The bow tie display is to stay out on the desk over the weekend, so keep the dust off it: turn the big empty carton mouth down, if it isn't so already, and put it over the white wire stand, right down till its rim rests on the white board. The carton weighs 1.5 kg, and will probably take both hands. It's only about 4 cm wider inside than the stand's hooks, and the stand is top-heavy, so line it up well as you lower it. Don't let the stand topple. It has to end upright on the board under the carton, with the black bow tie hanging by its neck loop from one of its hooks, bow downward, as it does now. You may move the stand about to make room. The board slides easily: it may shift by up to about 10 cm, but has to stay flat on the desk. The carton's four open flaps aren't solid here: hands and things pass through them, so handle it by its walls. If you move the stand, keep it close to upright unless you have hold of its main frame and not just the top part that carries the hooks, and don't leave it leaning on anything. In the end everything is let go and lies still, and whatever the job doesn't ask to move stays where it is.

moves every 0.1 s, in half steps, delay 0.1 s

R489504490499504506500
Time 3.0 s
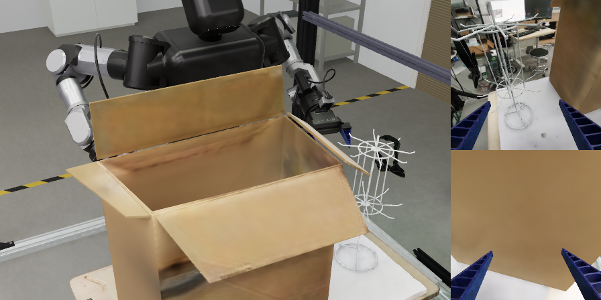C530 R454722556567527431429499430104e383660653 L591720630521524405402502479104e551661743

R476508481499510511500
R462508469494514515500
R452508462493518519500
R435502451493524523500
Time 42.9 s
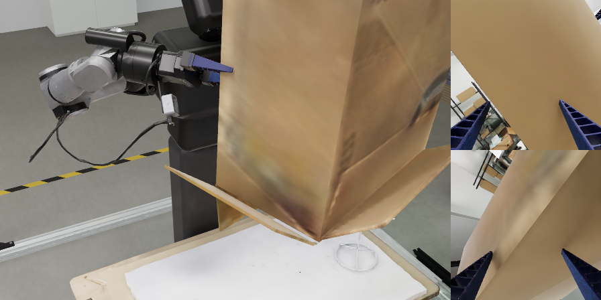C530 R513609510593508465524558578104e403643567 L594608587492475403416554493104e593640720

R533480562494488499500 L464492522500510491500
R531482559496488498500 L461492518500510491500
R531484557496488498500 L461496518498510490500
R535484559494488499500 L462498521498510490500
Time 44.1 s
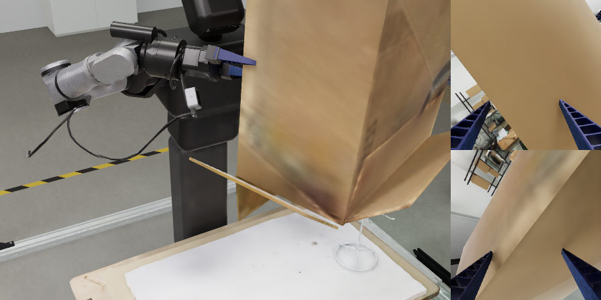C530 R524610521595509470519559579104e405640566 L601608602497474403417554488104e580641732

R536484561495486497500 L461504518500508491500
R536486561496486498500 L460504517500508491500
R536486561495486497500 L460504516502508492500
R536486561495486497500 L462504516502510492500
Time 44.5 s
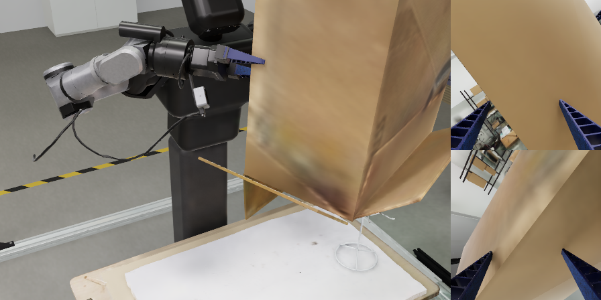C530 R528610525596509473517559579104e407641565 L602609608500474403417554485104e575642736

R536486561495486497500 L462504516502510492500
R531484559496488495500 L460504508502510492500
R531482557496486495500 L460504508500510491500
R535482559496484495500 L460504513500510491500
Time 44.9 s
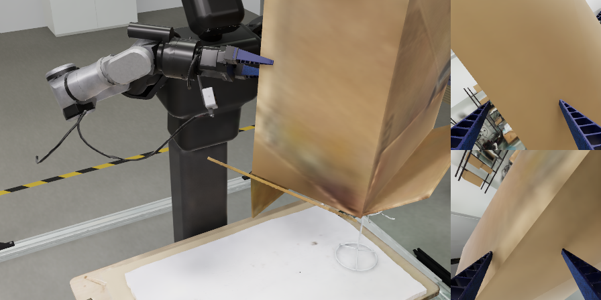C530 R533612528596509475515559580104e409641563 L605610613503474403418554483104e569642738

R538484558495486497500 L461506514502508492500
R536484557495486497500 L462508512502508492500
R535482559496484495500 L462506512502508492500
R536484557496484495500 L463508510504508493500e476494508
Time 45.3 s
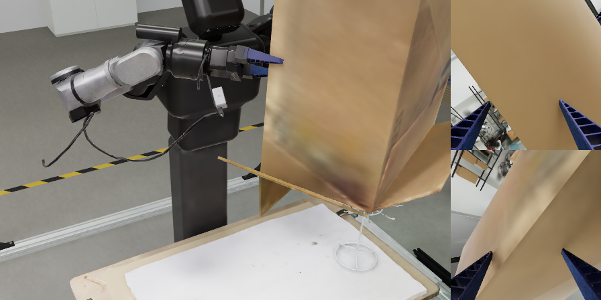C530 R538612531597509479512559580104e413642561 L606611619506473404419554480104e564644741

R534484556496486495500 L463508510504508493500
R530480556496488495500 L461504505502510492500
R529478553496488495500 L461502502502510492500
R529476553496486495500 L461504502502510492500
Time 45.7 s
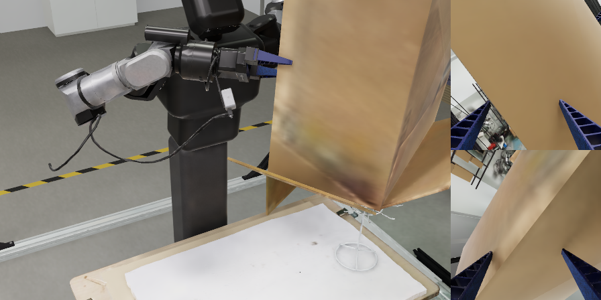C530 R542614534598510482509559581104e416643560 L608612624509474404419554477104e559643742

R529476553496486495500 L460504499502510492500
R525478551496486495500 L461506498502510492500
R523478550496486495500 L460506495504510493500
R523478550496488495500 L460504495504510493500
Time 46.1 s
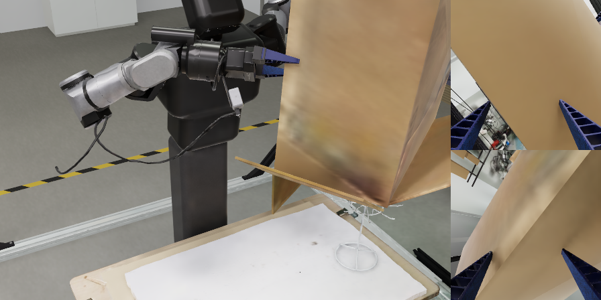C530 R546614535598510485507559580104e419643558 L609612627512473404420554475104e556644743

R522478549496488495500 L459504492504510493500
R520476549496488495500 L460504491502510492500
R520476549496488495500 L458502490502512492500
R518478548496488495500 L458502490504512493500
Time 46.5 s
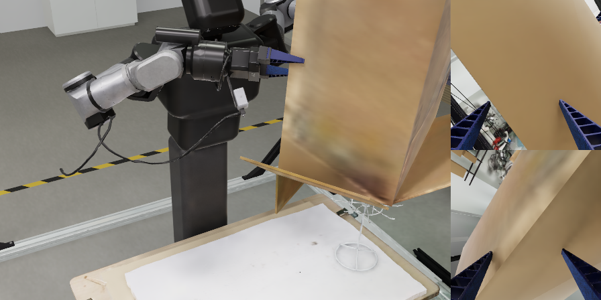C530 R548614537599510486505559580104e422644557 L610612629514473405420554473104e554644744

R517478549496488495500 L458504490504512493500
R517478549496488495500 L458504490502512492500
R518478548496488495500 L459502488502512492500
R518478548496488495500 L459502488505512491500
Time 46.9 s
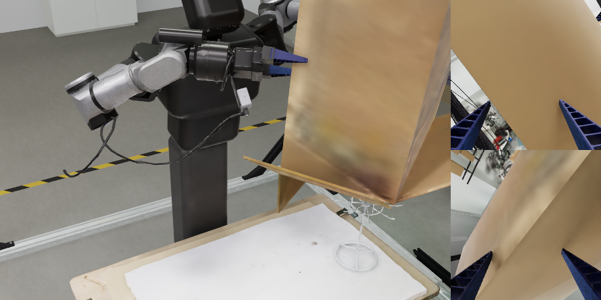C530 R550614537599510488504559581104e423644557 L611613631515473405420554472104e552645744

R517478549496490495500 L458502490505512491500
R517478549496490495500 L456502489502512492500
R519476550496488495500e522506493 L457502487502512492500
R519474550497488494500e523506494 L457502487504510493500
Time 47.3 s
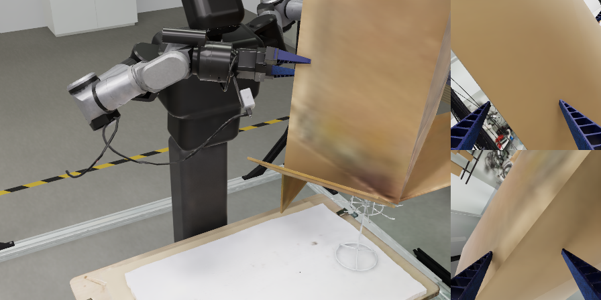C530 R552615538599510488503559581104e425644556 L611613633516473405421555472104e551645744

R515476549497488494500 L458504485504512493500
R512478547497488494500 L456504482504514493500
R508476545496490495500 L455504479504514493500
R508476545497490496500 L455502479504514493500
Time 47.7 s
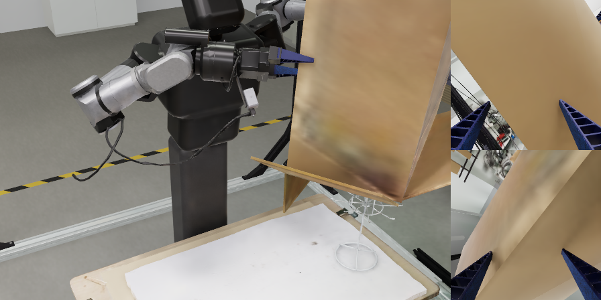C530 R553615539599510490503559580104e427646556 L612613634517474405421554471104e550645744

R508476545497490496500 L455502479504514493500
R508476545497490494500 L455502479504514493500
R508476545497490494500 L455502479502514492500
R508476545497490494500 L455502479502514492500
R508476545496490495500 L455502479504514493500
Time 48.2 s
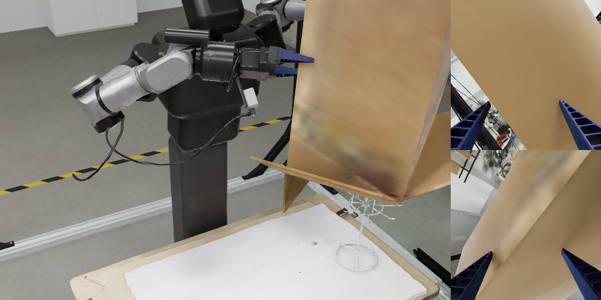C530 R553615539599510489503559580104e427645556 L611613634517473405421554471104e550645744

R508476545496490495500 L455502479504514493500
R508476545496490495500 L455502479504514493500
R508476545496490495500 L455502479504514493500
R508476545496490495500 L455502479504514493500
R507486548496490495500 L453514482502514492500
R505496552496490495500 L451524486502514492500
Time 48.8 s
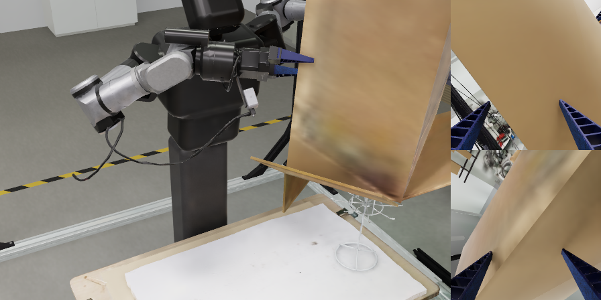C530 R553615539599510490503559580104e426646556 L612613634517473405421554471104e549645744

R504502554496490495500 L449530485502514492500
R506502553494490495500 L450530483502514492500
R506502555494490495500 L450530483500514491500
R504500554496490495500 L447526484500514491500
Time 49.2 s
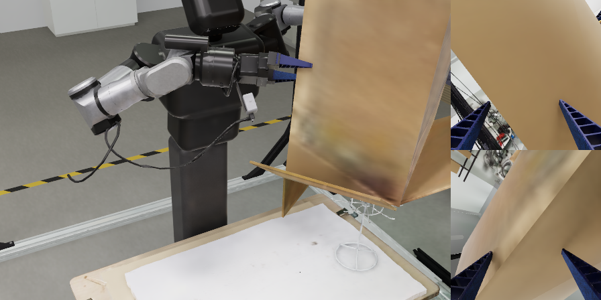C530 R553619540599509489503561579104e424647556 L611619635517472405421554470104e548649745

R506504550497490494500 L449526481502514492500
R509508548497490494500 L452526480503514490500
R507512547497490496500 L451528477503514490500
R507510547497490496500 L449526476502514492500
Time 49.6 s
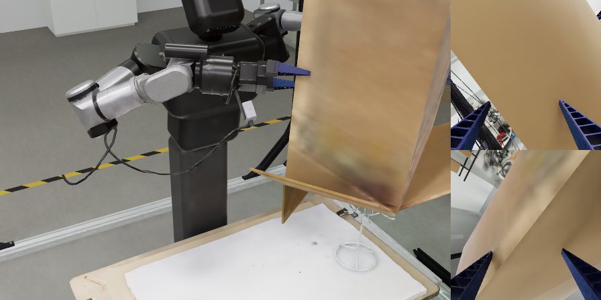C530 R552624541599509489503561579104e422650557 L611625636518472406422554469104e546653745

R507510547496490495500 L451526477502516492500
R507508547497490494500 L451526477503516490500
R507508547497490494500 L450524479501516489500
R507500547496490495500 L450518479500514491500
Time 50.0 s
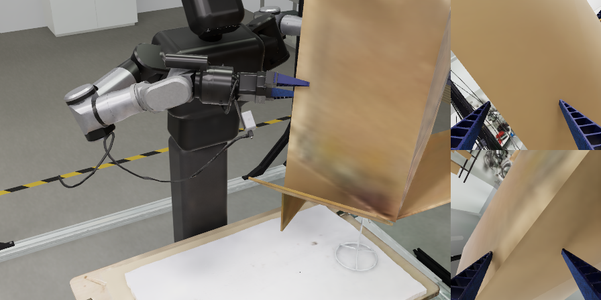C530 R552630541599509489503561579104e421653558 L611631636518473405422554470104e545656745

R507500547496490495500 L452516480500514491500
R507504547497490494500e504522500 L452520480501516489500
R507510547498490495500e504526500 L450522479501516489500
R509506548497488494500 L452520480500514491500
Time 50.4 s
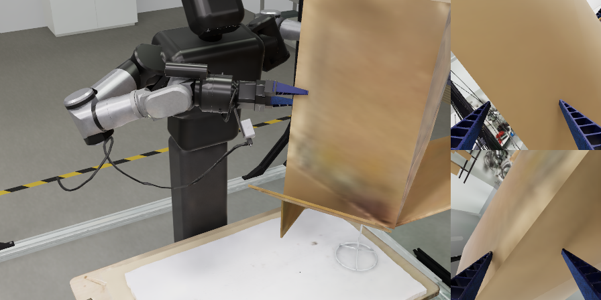C530 R552636541599509489504561579104e420656558 L611637636517473405422555470104e545659744

R509504548497488494500 L452520480500514491500
R507506547498490495500 L452518480500516491500
R507508547498490495500 L452518480500516491500
R509502548497490494500 L453512482500514491500
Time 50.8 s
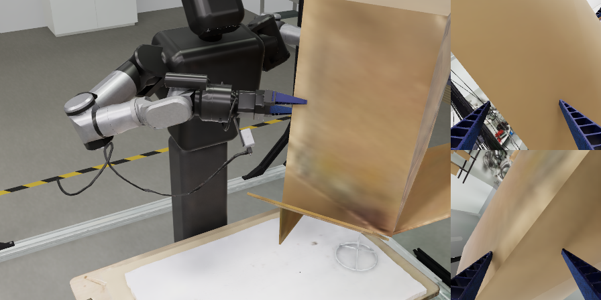C530 R552641541599508489503561579104e419660559 L610643636518473405422555470104e544661744

R509504548497490494500 L453512482500514491500
R510504546497490494500 L454514481498516490500
R508508545497490496500 L452518480498516490500
R508508545497490496500 L452516480498516490500
